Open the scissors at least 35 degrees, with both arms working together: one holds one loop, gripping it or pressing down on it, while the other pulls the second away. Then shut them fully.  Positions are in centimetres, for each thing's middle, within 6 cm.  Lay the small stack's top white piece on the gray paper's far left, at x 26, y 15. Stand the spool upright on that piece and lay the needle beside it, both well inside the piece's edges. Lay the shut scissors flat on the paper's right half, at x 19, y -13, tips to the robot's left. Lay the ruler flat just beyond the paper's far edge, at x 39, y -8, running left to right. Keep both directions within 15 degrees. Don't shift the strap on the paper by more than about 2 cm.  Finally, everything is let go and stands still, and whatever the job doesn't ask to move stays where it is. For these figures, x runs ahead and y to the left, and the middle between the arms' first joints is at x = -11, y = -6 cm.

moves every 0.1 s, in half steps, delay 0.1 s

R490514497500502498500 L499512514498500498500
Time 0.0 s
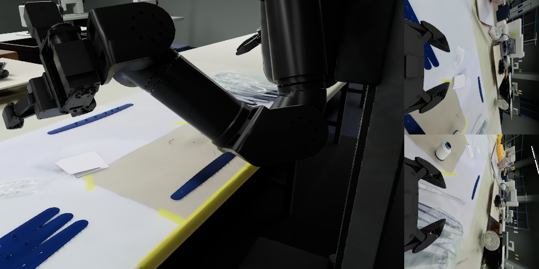C522 R529561606418557509512501599093e600554526 L423560416450557565579500561093e532551385

R482530495500504494500 L497524526
R459564484497508488460e513500481 L497548558494500494500
R443590479497514484460e511502477 L496570578492500492500
R434604465495512482460 L499580600491502490500e493506516
R430608466495512482474 L499586602491502490500e485506517
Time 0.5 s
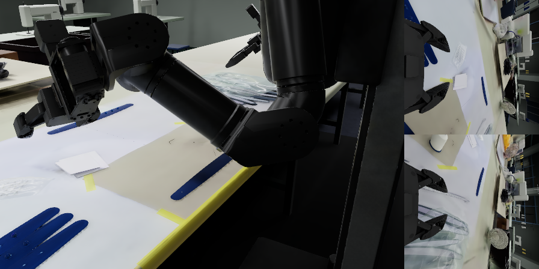C522 R521574606425564517522500598063e600555523 L422571427451563560578501563093e531552388

R426606468493514482488e470504492 L499586604489504491500
R422604468493514482495e466502502 L499588602489502489500
R437586473495508484500 L500586606491502488500
R447568475495506488500 L498586606491502490500
R469538488498506494500 L497576594491502490500e462504540
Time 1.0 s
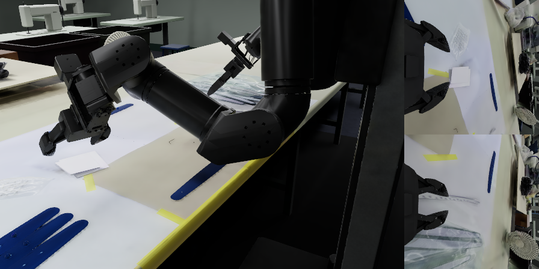C522 R506600600438575523534499594045e592556520 L420593451456572553578501563093e526554396

R481516491e509498520 L500568584491502490500e462500532
R496504500e526496529 L497542550494500496500
L502522532
R500502496 L501508512e490498499
L498502506e490496493
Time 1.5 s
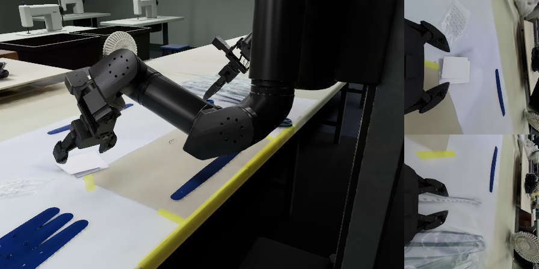C522 R503603599440576523536500593045e592556523 L420605466459576550578500563093e520555404

L498500498
L500498500
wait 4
R494508496 L498508502
R487516491 L496516504
R481530485e506498508 L496528504
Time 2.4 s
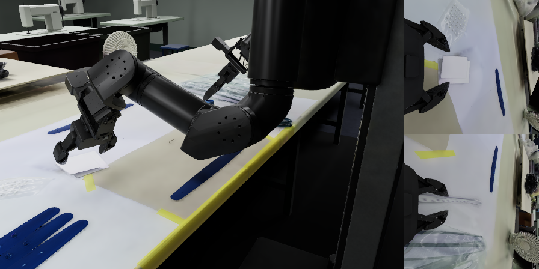C522 R502604598440576524536499593045e592556522 L420606466459576550578500563093e520555403

R479536485e511498511 L496534504e492498492
R494534492 L498536502e491496486
R498528494498498498500 L500534494
R500516498 L504528498
R498506500e519496521 L504524498
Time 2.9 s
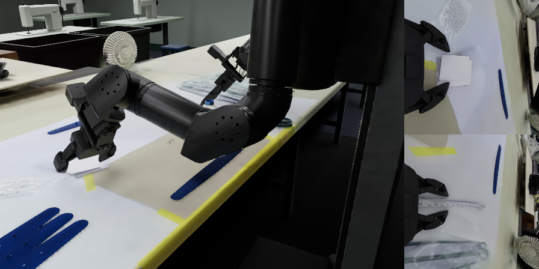C522 R499611596440577523535500594045e593555523 L419613466459576550578500563093e519554401

R500504500e523494527 L504514500e491496488
R504504500 L504508500e489496485
R502504498 L504508494
R502504498 L504508494
R502504498 L504506496
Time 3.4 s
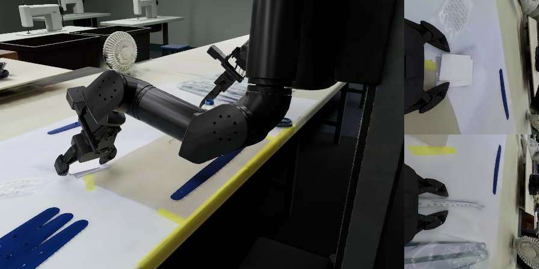C522 R499611596440577523535500594045e595555526 L419614467459576551578500563093e518554400

R502504498 L504506496
R502504498 L504506496
R502504498 L504506496
R502504500 L504506496
R502504500 L504506496
R502504500 L504506496
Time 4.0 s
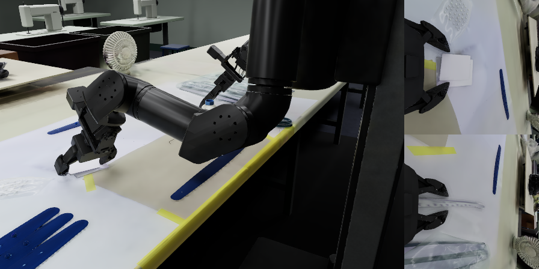C522 R498611596440576523535500594045e595555526 L419614467459576551578500563093e518554400

R502504500 L502506496
R502502500500500500464 L502502496498500498474
R502500500500500500464 L502500496498500498474
R504500498500500498472 L500498496498500498477
R506500500500500498488e519494521 L500498492496498500484
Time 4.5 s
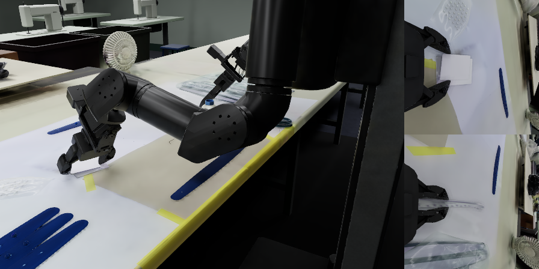C522 R498611596439576523535500594021e596555527 L419613468460576551578499562082e518554399

R504488500500500498487e521492527 L499490490498498500486
R504478500500498498487 L500480492498498500486e491494482
R485462485502490502490 L524470497500492500486e517500487
R472452471502480502490 L544460498500486502490
R453466438502460502490 L586476499504474502490
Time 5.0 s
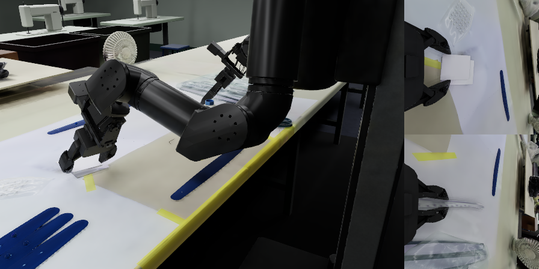C522 R498607594440577519531501595021e599553532 L423610464458578547575501566081e521553398

R438480417502446502490 L610488496504466502490
R433496397502438500490 L632502497506462498490
R430500396502436500490 L628498495504462500490
R430502392502436500490 L612504500504468500490e606468466
R428502394502436502490 L592508493502474500490
